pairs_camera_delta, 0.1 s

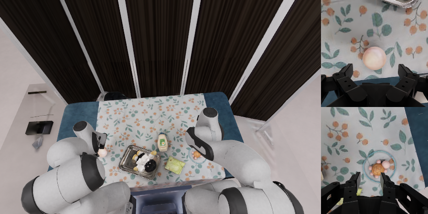R 243 207 1097, 1 56 83, 95 27 -19, 38. L -407 281 1138, 1 57 82, -5 82 -56, 85. Camera 1201, -1 -56 -83

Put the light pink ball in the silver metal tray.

R: position x=+0 y=+0 z=+0 | L: position x=-1 y=+5 z=+9 rotation rx=+0.2 ry=+0.0 rz=+0.0
